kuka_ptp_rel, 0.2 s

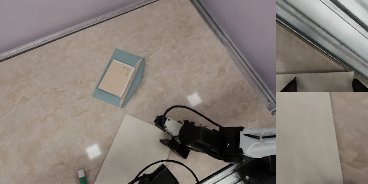R joints 52 89 25 16 8 15, 224 -152 15, 50 42 -76, 58 -81 -7, 42. L joints -75 122 86 -49 7 68, 84 -7 17, -9 -11 -99, -59 81 -3, 77. Camera 147 1 766, 32 -17 -93, -45 -90 1

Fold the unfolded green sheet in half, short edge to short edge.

R: GRIP(42.2)
L: PTP_REL {A1 0.07, A2 -0.42, A3 1.95, A4 -2.39, A5 -0.01, A6 0.05}
L: GRIP(76.8)
